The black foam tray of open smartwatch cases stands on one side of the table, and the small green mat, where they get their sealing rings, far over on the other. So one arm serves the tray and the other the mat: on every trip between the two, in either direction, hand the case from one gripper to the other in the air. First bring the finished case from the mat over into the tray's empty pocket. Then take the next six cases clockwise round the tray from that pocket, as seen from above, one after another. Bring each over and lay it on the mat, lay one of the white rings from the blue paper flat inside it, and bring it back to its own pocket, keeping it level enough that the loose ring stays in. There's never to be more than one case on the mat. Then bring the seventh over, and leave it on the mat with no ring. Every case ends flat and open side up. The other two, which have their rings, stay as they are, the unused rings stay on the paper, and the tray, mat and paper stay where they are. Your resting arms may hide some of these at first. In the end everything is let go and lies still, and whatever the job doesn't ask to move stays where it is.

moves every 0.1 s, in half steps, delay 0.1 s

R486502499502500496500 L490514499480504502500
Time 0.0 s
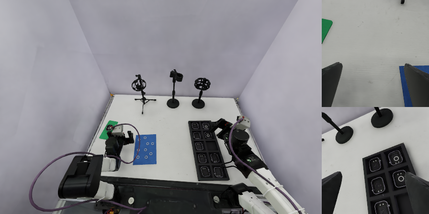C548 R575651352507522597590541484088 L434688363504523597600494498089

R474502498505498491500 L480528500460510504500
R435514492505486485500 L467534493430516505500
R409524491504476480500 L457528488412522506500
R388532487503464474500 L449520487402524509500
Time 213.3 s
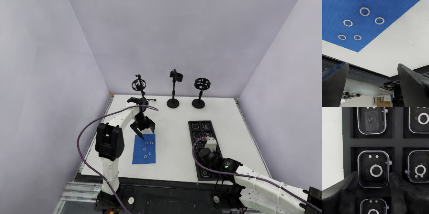C548 R558695323501571570600500499043 L474682352510599487578500563070

R496512502
R494522503500500500490
R496528502
R498528500
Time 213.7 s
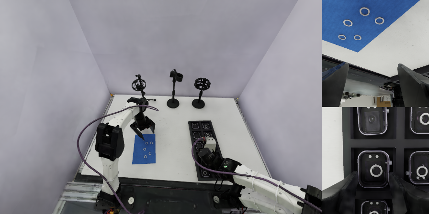C548 R558698323501572570600499499043 L474682352510599487578500563070

R498518502
R496512502500500500490
R496506502
R498504502
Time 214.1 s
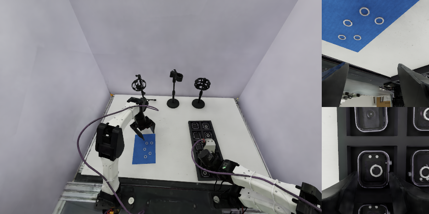C548 R558701323501572570600499499043 L474682352510599487578500563070

hold
hold
hold
hold
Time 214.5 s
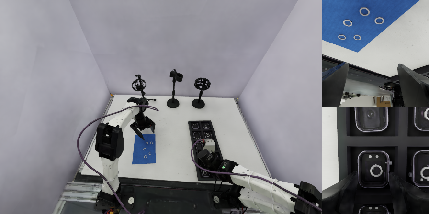C548 R558701323501572570600499499043 L474682352510599487578500563070

R496492502502500502514
R494484505504500504506
R494484505502500504505
R494484505
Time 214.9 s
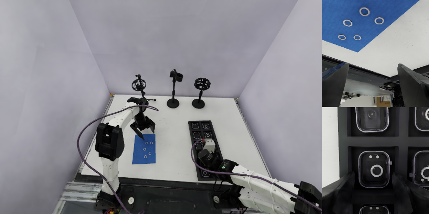C548 R558700323501571570600499499049 L474682352510599487578500563070

R496486504
R496488504
R500482500500500500500
R504476496498500496500
R503462494
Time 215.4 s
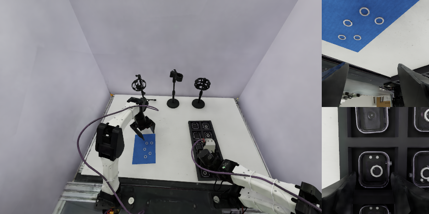C548 R558699323501571570600499499048 L474682352510599487578500563070

R503452494
R500444498500500500500
R496440502502500502500
R481450530504494504483
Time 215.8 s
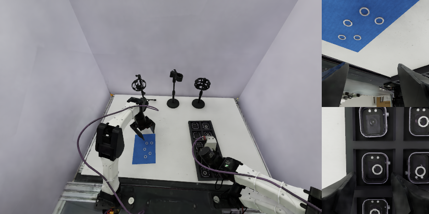C548 R557691324500570571600501499048 L474682352510599487578500563070

R463462558507486505483
R466478582504488504488
R465484598506492503500
R473496591506494503500
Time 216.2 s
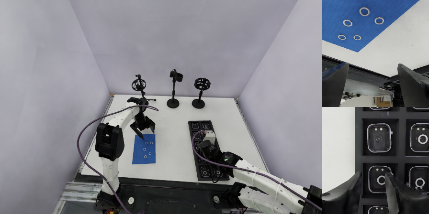C548 R555689333499571570600500501032 L474682352510599487578500563070

R480502580509498505500
R493514555509498505500
R503526534504498504500
R506524520504498502500
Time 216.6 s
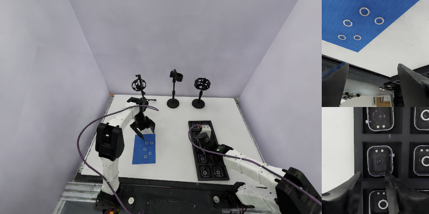C548 R555692342500570571600500500032 L474682352510599487578500563070

R511532505500500500500
R510530497
R510524497496500498500
R508518497
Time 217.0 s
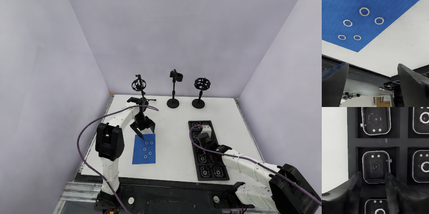C548 R557696343501571571600500499032 L474682352510599487578500563070

R504514498
R502512496
R501512494
R501510494
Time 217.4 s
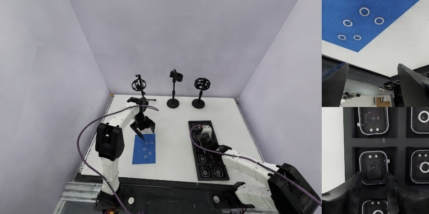C548 R557697343501571571600500499032 L474682352510599487578500563070

R502510496
R500508496
R500508496
R500508496
R500506498
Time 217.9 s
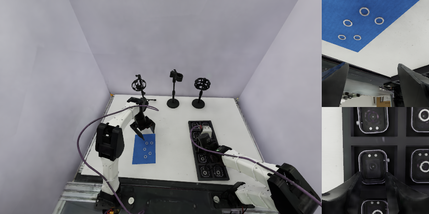C548 R558698342501571570600500499032 L474682352510599487578500563070

hold
hold
hold
hold
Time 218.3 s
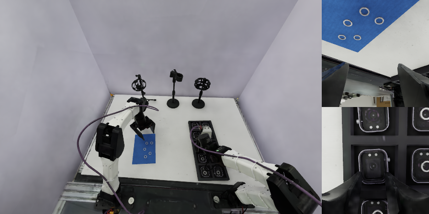C548 R557698342500571570600500500032 L474682352510599487578500563070

R502500500500500500522
R502502500500500500522
R502502502500500500516
hold
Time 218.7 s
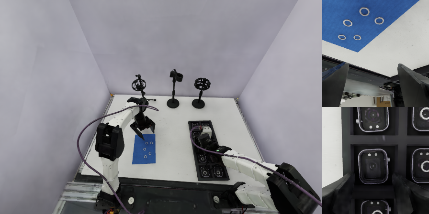C548 R558698342500571570600500500053 L474682352510599487578500563070

R500506502
R498510502
R500512500
R500510500
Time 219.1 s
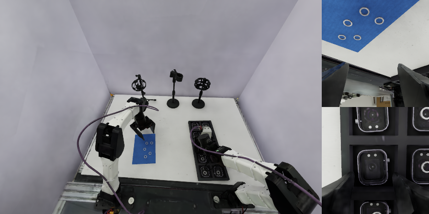C548 R558700342501572570600499500053 L474682352510599487578500563070

R500506500500500500494
R500504500500500500494
R500504500
hold
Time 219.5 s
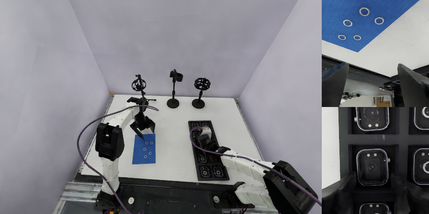C548 R558700342501572570600499500048 L474682352510599487578500563070

hold
hold
R500500500500500500460
R500502500500500500460
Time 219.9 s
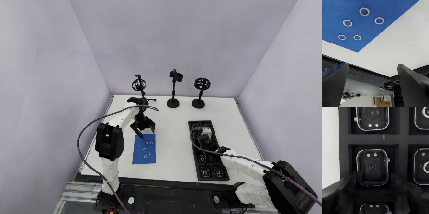C548 R558700342500572570600500500044 L474682352510599487578500563070

R500502500500502500460
R500502500500502500460
R502502500500502500460
R500482500
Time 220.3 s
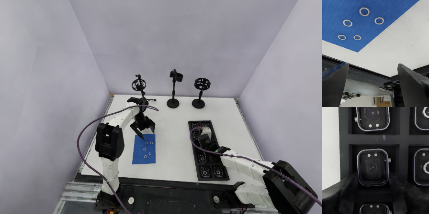C548 R558700342500572570600500500043 L474682352510599487578500563070

R500462502
R502446500498502498490
R502432500
R492414501500496500490
R486408497500490500490
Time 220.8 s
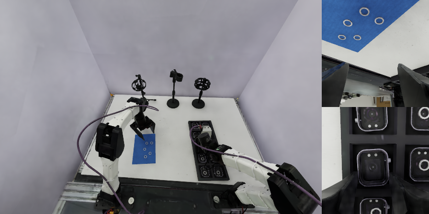C548 R558695342501573569600499500043 L474682352510599487578500563070

R433422494502472500490 L516500496498494500500
R383438493504456502490 L533498493498490500500
R330460484504434504490 L561498490498490500500
R307476480502422504490 L583500488498492500500
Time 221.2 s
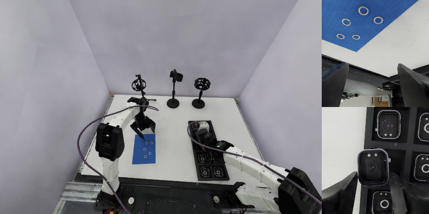C548 R545686342489572569599499516043 L477682352510599488576500565070

R311484480502422504490 L589502487
R311480482502424504490 L583508486496496500500
R326472490505436506490 L563512488494498501500
R341468497505446508490 L551510491
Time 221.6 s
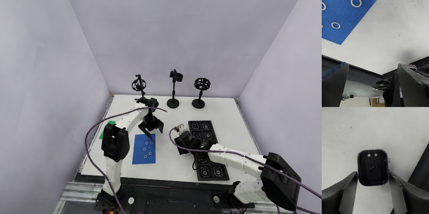C548 R520689338468575558586498550043 L490681351510599490577499563070

R371466514505464508490 L538516494498498498500
R394468528505476508490 L530526495500498498500
R421468536505488510490 L521532488
R443470534505494508490 L516538480494498499500
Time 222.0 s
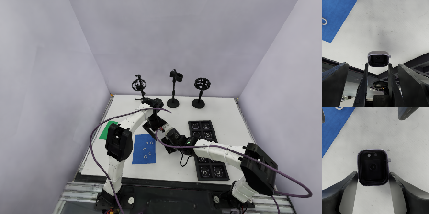C548 R504689341460575553579499561043 L495683351510599492578497563070

R462470520505496508490 L512534477492498501500
R471468513505496508490 L510526477494500501500
R478470506505496508490 L508520477494500501500
R480470506505496506490 L504518476492500501500
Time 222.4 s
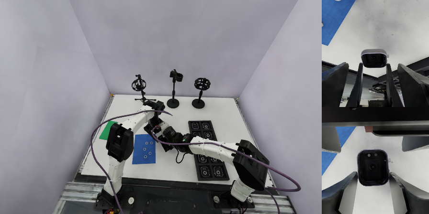C548 R502689343459574553579499562043 L496687350510599490578499563070

R480470504505496506490 L502512480492500501500
R480470506505496506490 L502508482494498501500
R484474504505496506490 L502508482494498501500
R490486499 L502508482494498501500
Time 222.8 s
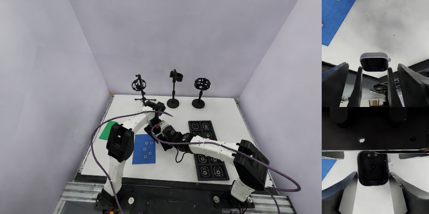C548 R500686344457572554578499562043 L496687349509599490578499563070

R495494494 L502506484
R498496496 L500506484
R498494496 L501504486
R498494496 L501502490
